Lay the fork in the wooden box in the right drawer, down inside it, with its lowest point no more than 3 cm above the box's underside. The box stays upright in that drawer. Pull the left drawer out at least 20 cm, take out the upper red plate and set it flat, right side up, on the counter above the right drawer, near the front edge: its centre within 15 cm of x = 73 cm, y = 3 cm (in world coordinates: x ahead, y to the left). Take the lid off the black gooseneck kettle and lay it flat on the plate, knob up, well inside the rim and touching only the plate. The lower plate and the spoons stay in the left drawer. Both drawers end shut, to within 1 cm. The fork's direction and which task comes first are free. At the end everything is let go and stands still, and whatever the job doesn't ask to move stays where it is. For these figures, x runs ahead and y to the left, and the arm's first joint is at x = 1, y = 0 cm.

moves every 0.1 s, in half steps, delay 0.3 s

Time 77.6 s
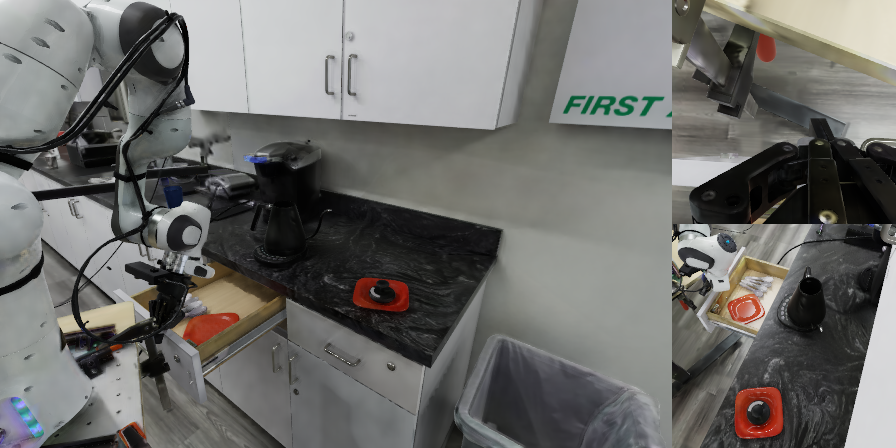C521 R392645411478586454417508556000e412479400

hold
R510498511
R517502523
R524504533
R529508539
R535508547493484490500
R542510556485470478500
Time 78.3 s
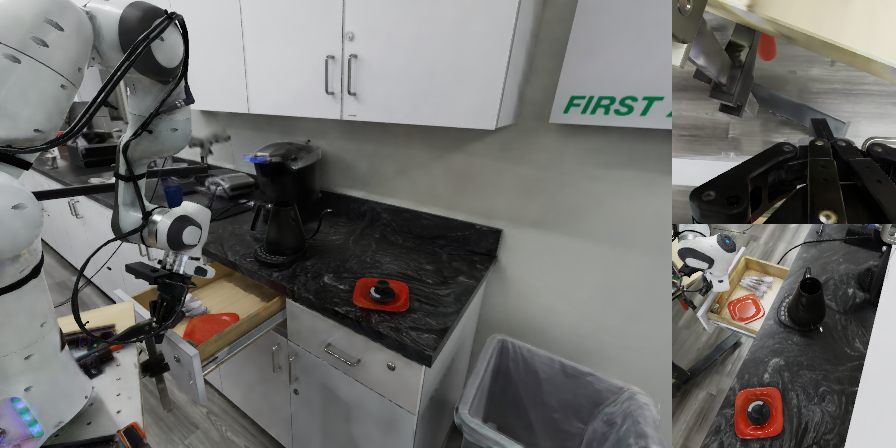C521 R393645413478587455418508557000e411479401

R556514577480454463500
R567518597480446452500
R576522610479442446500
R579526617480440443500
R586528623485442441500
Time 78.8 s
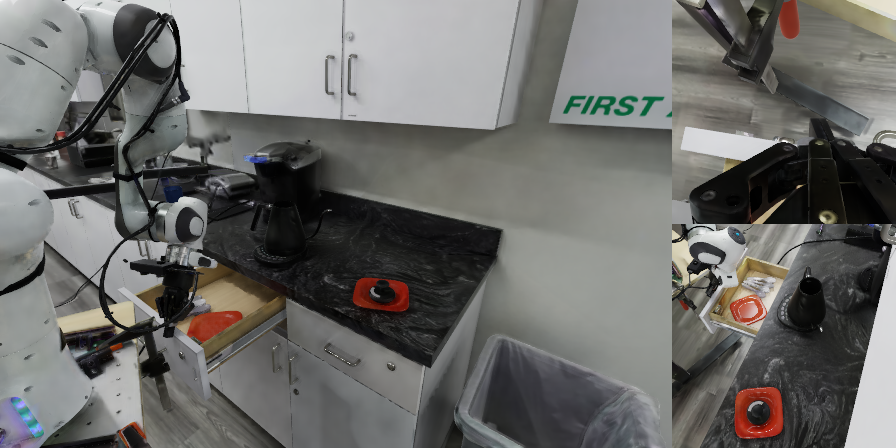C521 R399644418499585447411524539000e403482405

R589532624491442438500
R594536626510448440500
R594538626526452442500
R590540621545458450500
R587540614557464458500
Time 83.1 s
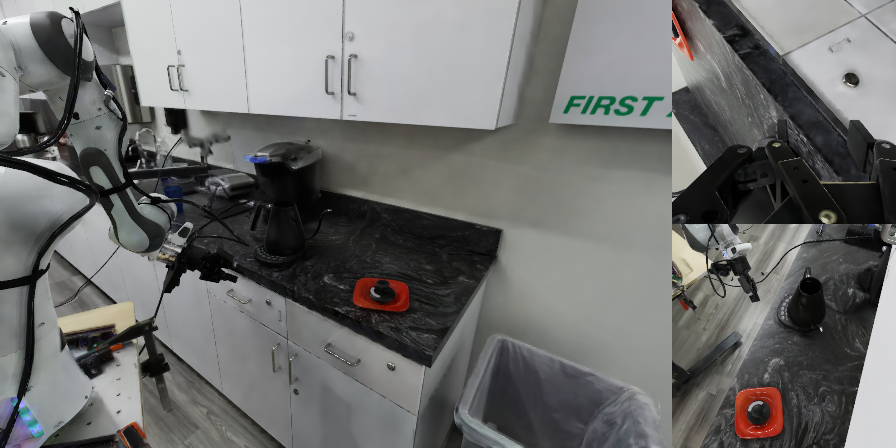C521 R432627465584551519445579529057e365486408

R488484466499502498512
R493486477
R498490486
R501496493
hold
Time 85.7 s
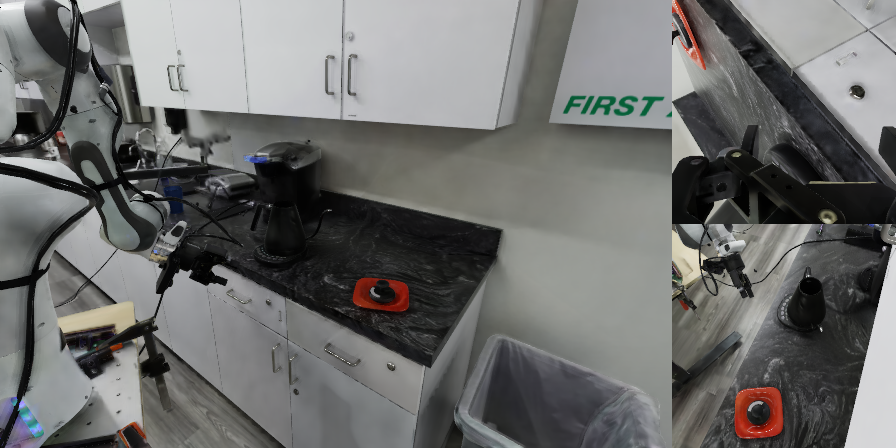C521 R430625459584551518446579529088e366482405

hold
hold
hold
hold
hold
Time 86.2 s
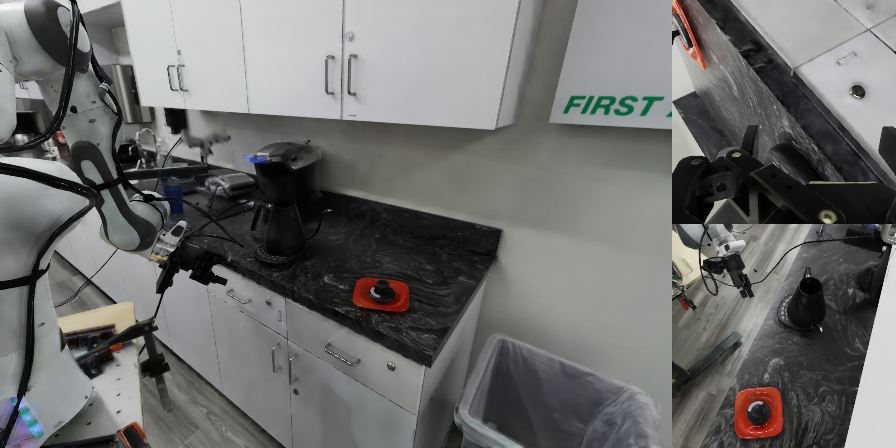C521 R430625459584550518446579529088e366482405

done
